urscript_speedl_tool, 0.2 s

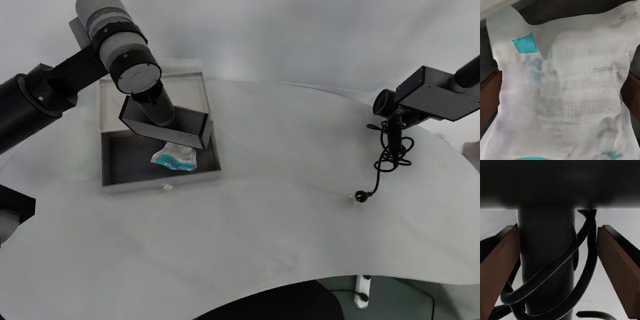R 489 495 397, 5 98 17, 97 0 -26, 44. L -56 529 301, 11 97 23, 98 -6 -21, 65. Camera 570, 13 88 45, 99 -14 0

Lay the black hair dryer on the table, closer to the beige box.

speedl(in_tool([-0.015, -0.087, -0.100, 0.00, 0.00, 0.00]), a=5) # right
rq_move(255) # right
speedl(in_tool([0.008, 0.003, -0.044, -0.07, -0.63, -0.51]), a=5) # left
rq_move(166) # left
